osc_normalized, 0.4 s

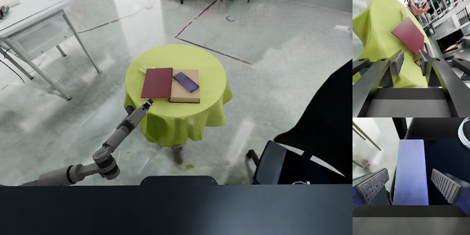R 89 -416 -234, 60 -24 -76, -38 -93 0, 81. L 481 140 85, 87 -27 -42, 16 -66 74, 30. Base. Camera 63 0 656, 52 1 -85, 0 -100 -2

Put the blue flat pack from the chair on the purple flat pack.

[0.000, 0.000, 0.000, 0.000, 0.000, 0.000, -0.01, 0.000, 0.000, 0.000, 0.000, 0.000, 0.000, 0.20, 0.000, 0.000, 0.000]
